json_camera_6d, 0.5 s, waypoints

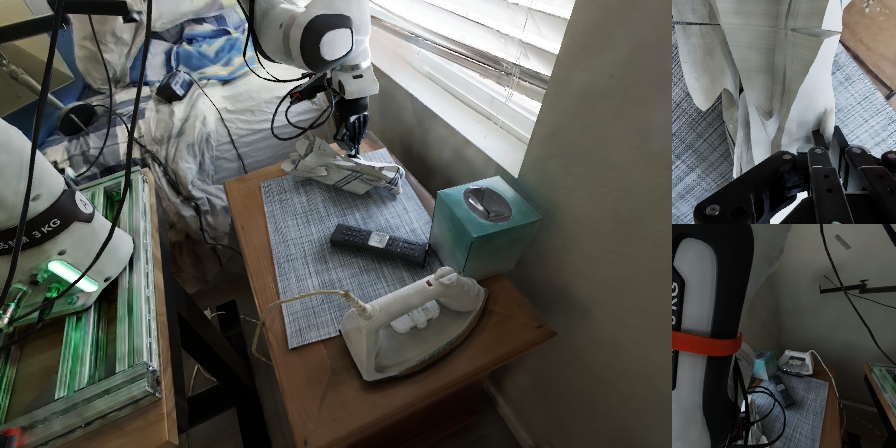R 42 -160 816, 8 73 68, 48 -63 61, 9. Camera 545, -13 -67 -73
{"arm": {"position": [0.042, -0.160, 0.816], "rotation": [-0.873, -0.276, 0.403, 0.481, -0.626, 0.614], "gripper": 0.009}}

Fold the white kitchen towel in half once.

{"arm": {"position": [0.041, -0.164, 0.811], "rotation": [-0.873, -0.275, 0.402, 0.480, -0.627, 0.614], "gripper": 0.000}}
